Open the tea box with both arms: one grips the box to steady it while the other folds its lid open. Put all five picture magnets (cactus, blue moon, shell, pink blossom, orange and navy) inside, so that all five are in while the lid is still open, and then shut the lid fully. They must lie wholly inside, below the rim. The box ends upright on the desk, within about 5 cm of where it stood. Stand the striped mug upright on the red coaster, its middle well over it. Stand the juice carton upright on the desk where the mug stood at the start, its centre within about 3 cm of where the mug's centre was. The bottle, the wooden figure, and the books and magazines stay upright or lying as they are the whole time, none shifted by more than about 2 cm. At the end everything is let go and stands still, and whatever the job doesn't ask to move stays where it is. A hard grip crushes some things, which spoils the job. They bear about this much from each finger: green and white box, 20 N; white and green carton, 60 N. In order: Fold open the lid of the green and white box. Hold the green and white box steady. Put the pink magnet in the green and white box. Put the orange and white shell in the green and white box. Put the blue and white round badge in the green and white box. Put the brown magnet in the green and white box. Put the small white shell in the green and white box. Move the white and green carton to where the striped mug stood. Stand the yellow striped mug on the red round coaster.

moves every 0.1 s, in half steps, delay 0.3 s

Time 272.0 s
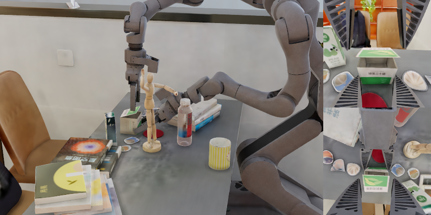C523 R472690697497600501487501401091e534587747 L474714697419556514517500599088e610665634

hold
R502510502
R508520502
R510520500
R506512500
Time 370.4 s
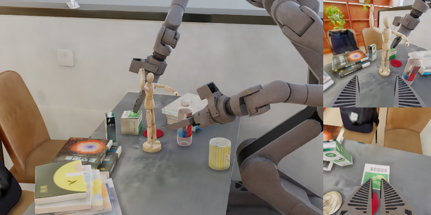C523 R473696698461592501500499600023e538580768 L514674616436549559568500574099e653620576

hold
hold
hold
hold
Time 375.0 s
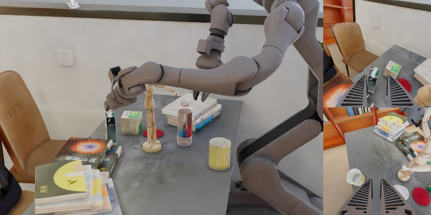C523 R536666650473581448415505552023e543554767 L455671651475556579591485539055e561608577

R552536448500478500500 L479494523490510508500
R536522464500486500500 L489496519494508504500
R532526465500486500500 L491500518494508504500
R536536454500482502500 L491510520490510504500
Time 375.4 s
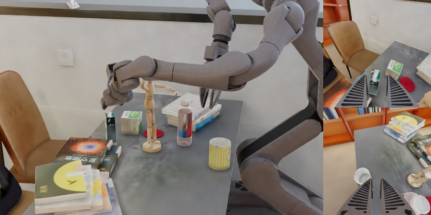C523 R543671642478581445410505542023e540559761 L453672655477560576593491535055e556605580

R542544452500480502500 L493508524490512506500e473476521
R533532467500486500500e489538468 L493502518494510504500e479474513
R521532479502490502500e491536474 L486492507496506506500
R513532479502492504500 L490498510496506504500
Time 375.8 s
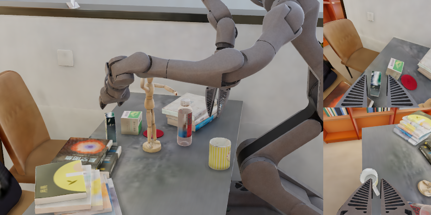C523 R549676634483581443406504533023e537563752 L452675660481564574596495529055e551604583

R511530479502492504500 L497508512496506502500
R509526486502494502500 L496506510496506500500
R510524490502494502500 L498506508e486482511
R510520492502494502500 L498502506498504502500e490480506
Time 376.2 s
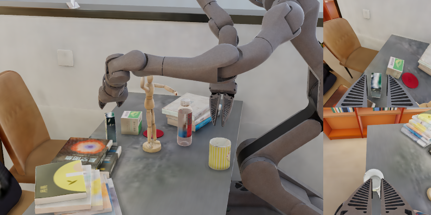C523 R552682629486581443404502527023e536569746 L451675662483566573597498525055e548601586

R508516492 L490492500
R506514494 L492494500498502502500
R506514496502496502500 L496500504
R508512496 L498500506
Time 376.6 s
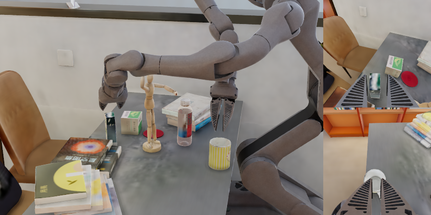C523 R553686627486581444403500524023e535572742 L451677663485568572598499521055e546599588

R508512494 L500504504498502502500
R504510496 Le494482504
R502506498 Le494482504
L488484497
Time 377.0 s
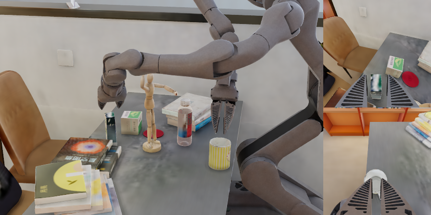C523 R554688626486582444403500523023e535573740 L450677664485568572598499521055e545598589

L494490500
L498496502
L502504500
hold
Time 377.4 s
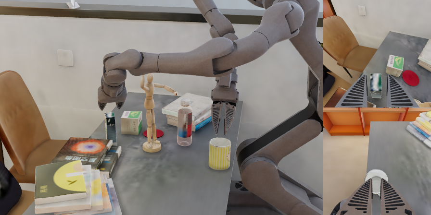C523 R554689625487582444403500523023e535573739 L450677664485569571598500520055e544596589

hold
hold
hold
R500500500500498500540 L498506504
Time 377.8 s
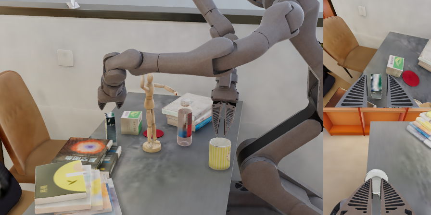C523 R554689625486582444403499523023e535574739 L450678664485569571598500520055e544596589

R500500500500498500540 L498514508
R500500500500500500540 L498518510
R500502500500500500540 L498522510
R498506498500500500539 L498522510500502498500e487498517
R500512496500500500523 L498522510e487498519
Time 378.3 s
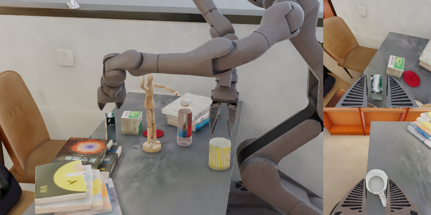C523 R554689625487582444402499522063e535574739 L450679665485569571598500520055e544596590

R500522492500500500508 L492508510
R499528488 L497514512
R499528486 L498518510
R501526488 L500516508
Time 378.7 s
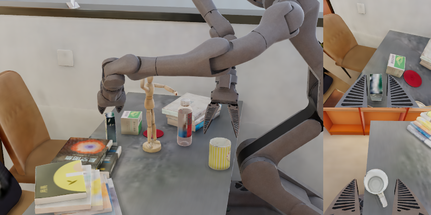C523 R553691625486582444402499522106e535575738 L450683667486569571598499519055e542597593

R502522490e498536500 L500514504
R504518492e498536504 L500512502
R502514494 L500512502e492492510
R500510492 L500512502e492492510
